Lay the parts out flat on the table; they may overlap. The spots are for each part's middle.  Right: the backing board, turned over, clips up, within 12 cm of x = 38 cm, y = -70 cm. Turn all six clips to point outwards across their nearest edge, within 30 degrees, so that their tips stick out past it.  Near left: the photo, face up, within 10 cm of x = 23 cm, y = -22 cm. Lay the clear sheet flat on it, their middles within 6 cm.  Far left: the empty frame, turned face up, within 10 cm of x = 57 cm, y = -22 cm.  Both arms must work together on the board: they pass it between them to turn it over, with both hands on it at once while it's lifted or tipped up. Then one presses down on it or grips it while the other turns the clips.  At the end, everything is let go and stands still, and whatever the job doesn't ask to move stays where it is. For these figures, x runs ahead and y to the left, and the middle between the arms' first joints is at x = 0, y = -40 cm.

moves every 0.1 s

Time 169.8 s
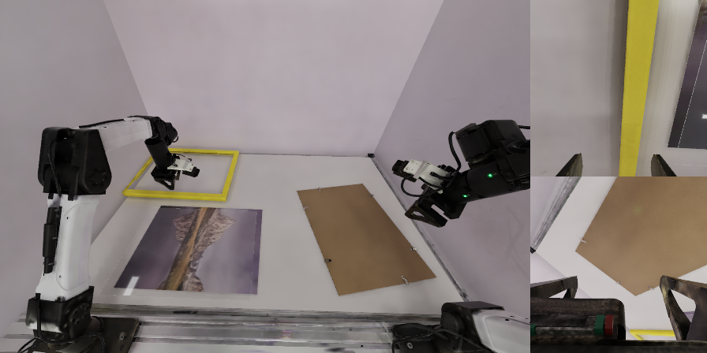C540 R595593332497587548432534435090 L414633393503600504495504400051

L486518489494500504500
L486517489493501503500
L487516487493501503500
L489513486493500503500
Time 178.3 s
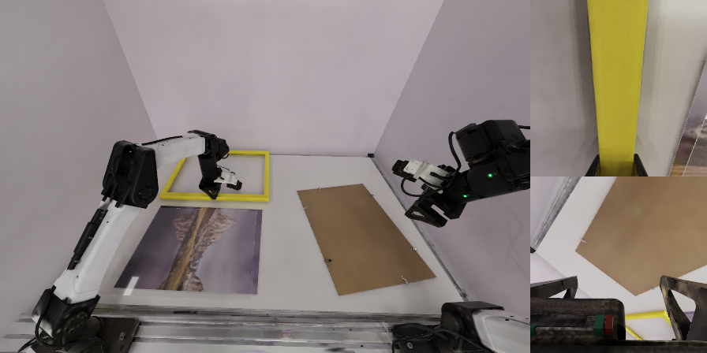C540 R595593332497587548432534435090 L452645387499600498496498400020

L507500496
L506500496
L506500495
L506500495
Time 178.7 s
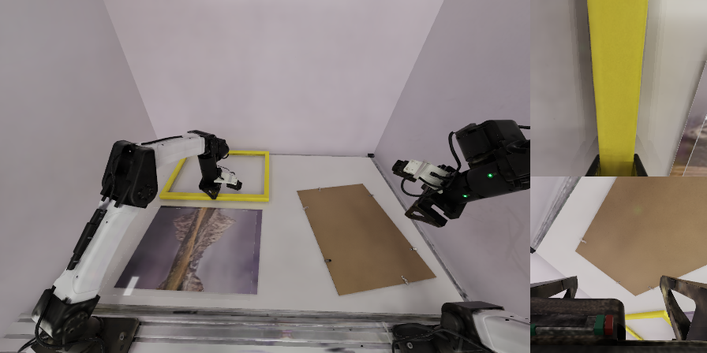C540 R595593332497587548432534435090 L452645387499600498496498400020

L506500495
L506500495
L506500495
L506500495
L506500495
L506500495
L506500495
L506500495
L506500495
L506500495500499501540
L506500495500499501540
L506499495500499500536
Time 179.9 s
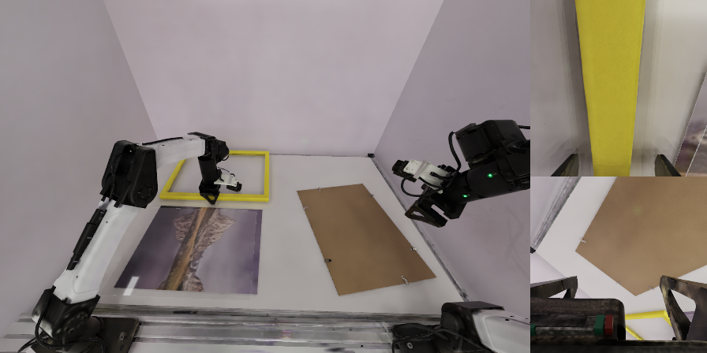C540 R595593332497587548432534435090 L452647386499600498497498400057

L508494499
L507493501
L505493501
L502493502
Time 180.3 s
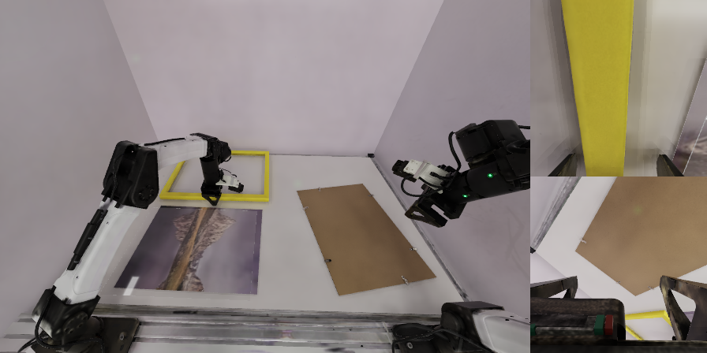C540 R595593332497587548432534435090 L453647385499600498497498400059

L500481503
L500469503
L500457503
L499451502
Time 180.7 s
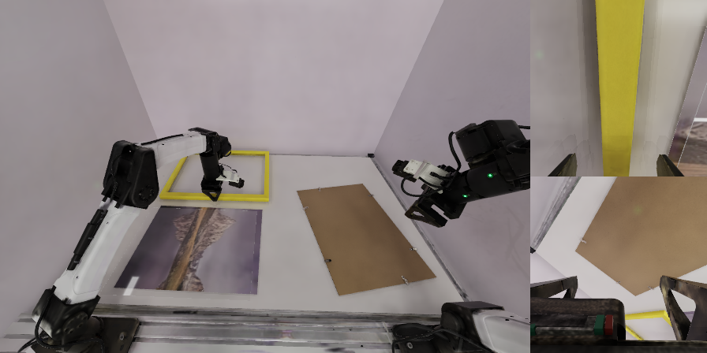C540 R595593332497587548432534435090 L454642387500600500497500400059

L495452495
L491455489499499500500
L479458476502496497512
L469453467508493493511
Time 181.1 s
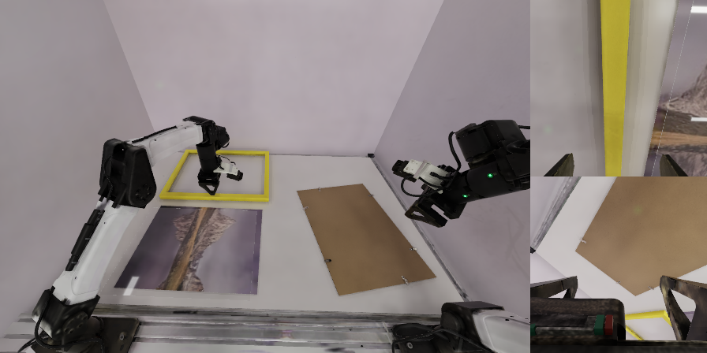C540 R595593332497587548432534435090 L452632383499600498498498400067

L462440464516491488517
L465428479527489482511
L467433487530488480518
L468445485527488481511
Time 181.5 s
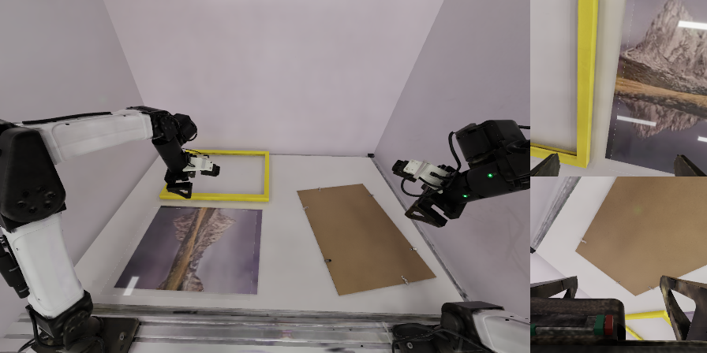C540 R595593332497587548432534435090 L438612368510598517509516402087

L481467494518492486507
L493482503511495490500
L502494511506498493500
L503503509502499496500
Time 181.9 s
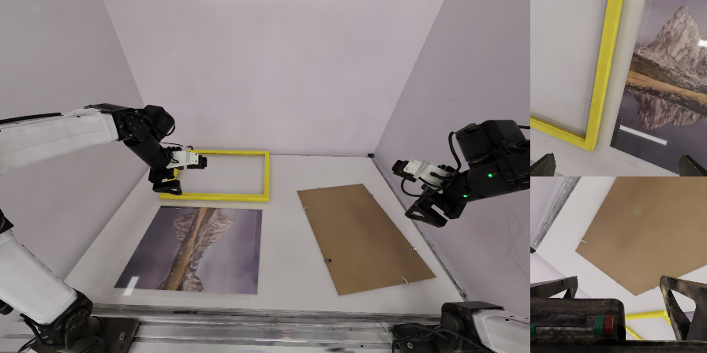C540 R595593332497587548432534435090 L435605367516594530516527405090

L501504506501499497500
L501503505
L500504504
L499503503
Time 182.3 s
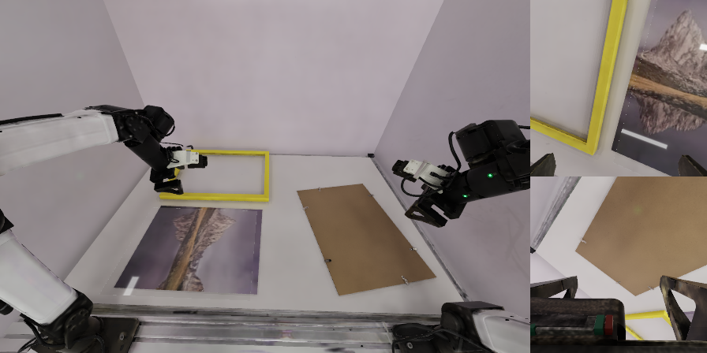C540 R595593332497587548432534435090 L435605368518593531517528405090

L500503502
L500502500
hold
hold
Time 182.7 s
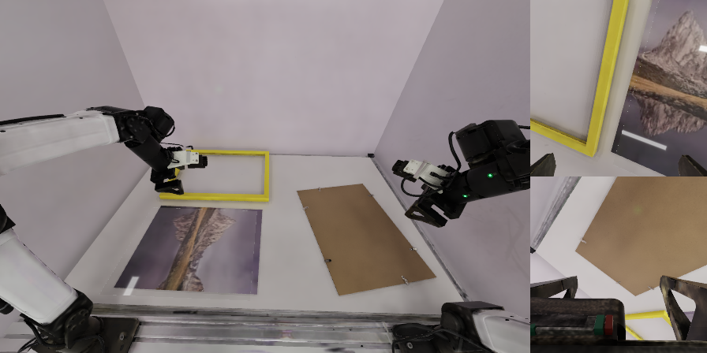C540 R595593332497587548432534435090 L435606368519593531517527405090

hold
hold
hold
hold
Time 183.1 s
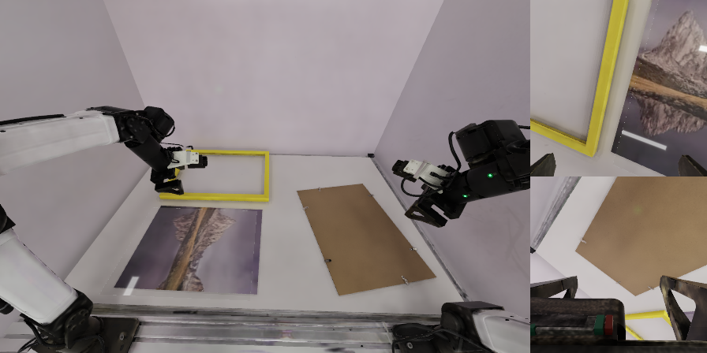C540 R595593332497587548432534435090 L435606368519593531517527405090

hold
hold
hold
hold
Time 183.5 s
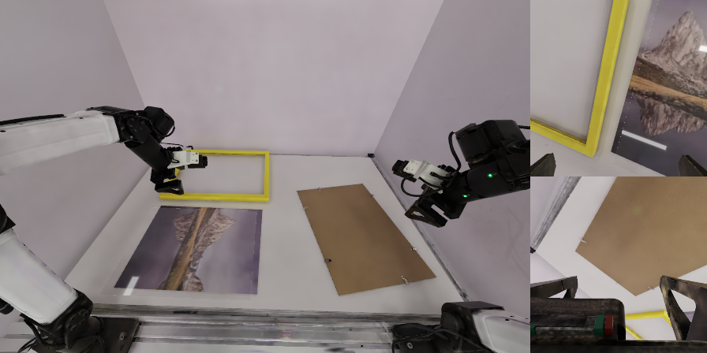C540 R595593332497587548432534435090 L435606368519593531517527405090

hold
hold
hold
hold
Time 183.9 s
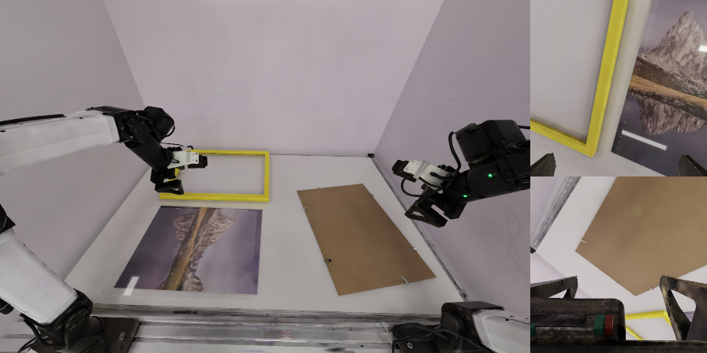C540 R595593332497587548432534435090 L435606368519593531517527405090

done
